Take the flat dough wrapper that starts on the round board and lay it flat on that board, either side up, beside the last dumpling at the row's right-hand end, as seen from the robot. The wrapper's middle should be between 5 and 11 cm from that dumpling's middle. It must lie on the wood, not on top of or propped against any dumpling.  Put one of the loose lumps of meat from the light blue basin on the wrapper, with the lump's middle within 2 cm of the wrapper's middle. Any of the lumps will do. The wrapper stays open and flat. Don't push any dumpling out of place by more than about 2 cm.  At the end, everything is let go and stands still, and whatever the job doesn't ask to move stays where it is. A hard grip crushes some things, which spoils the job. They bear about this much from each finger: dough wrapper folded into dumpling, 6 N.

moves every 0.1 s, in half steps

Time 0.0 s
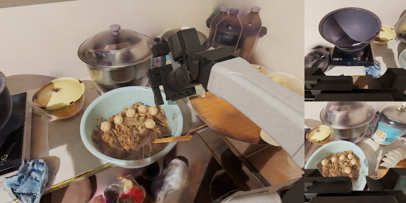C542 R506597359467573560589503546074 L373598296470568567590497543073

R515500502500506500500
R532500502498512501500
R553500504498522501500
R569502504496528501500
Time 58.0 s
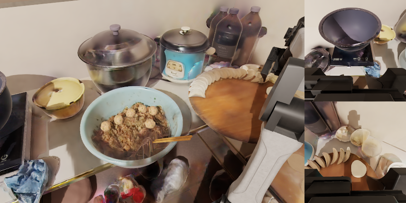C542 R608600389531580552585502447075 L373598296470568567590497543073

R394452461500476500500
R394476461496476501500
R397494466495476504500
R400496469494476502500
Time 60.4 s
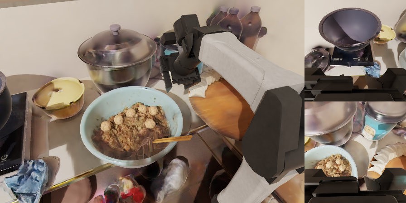C542 R514598375480581555595502531059 L373598296470568567590497543073

R432518500506494500500
R442540501502498501506
R457554501
R468554505500506500500
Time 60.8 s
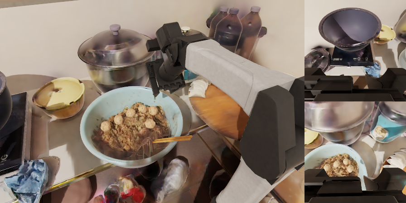C542 R503604373475581553592503538058 L373598296470568567590497543073

R481536507502510499500
R484526511504510501500
R488522509506510500500
R488526508504508501500
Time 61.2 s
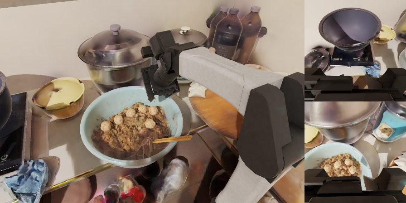C542 R500608373475581554592503539058 L373598296470568567590497543073

R491524505502508499500
R493520506502508499500
R493520506502508499500
R495522504502508499500
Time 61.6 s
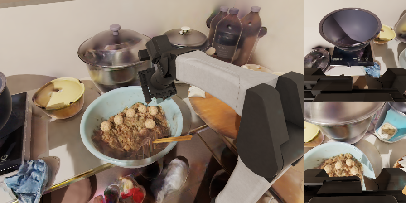C542 R497610373474580554592502540058 L373598296470568567590497543073

R495524504502508499500
R497522503500510500500
R501516504500510500500
R504512505500510500500
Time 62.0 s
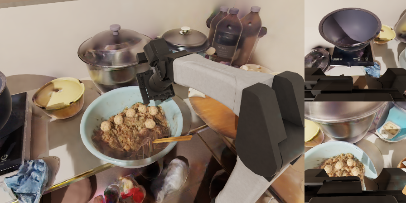C542 R496612372474580554592503540058 L373598296470568567590497543073

R505510505501510498500
R507510502499508498500
R507510502499508498500
R507510502499508498500
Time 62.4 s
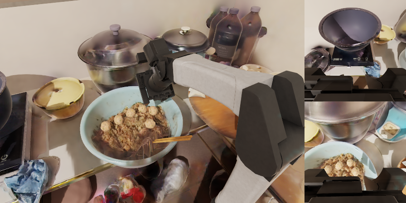C542 R496612373475580555592502539058 L373598296470568567590497543073

R507510502499508498500
R504506501
hold
hold
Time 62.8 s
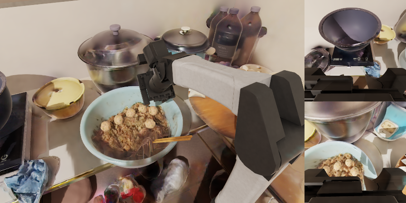C542 R497614373477580555593502536058 L373598296470568567590497543073

hold
hold
R496508507
R493516512
R489530520
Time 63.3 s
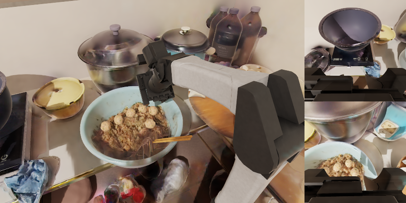C542 R496615374477580555593502536058 L373598296470568567590497543073

R489536522
R492526517
R494522514
R495518512
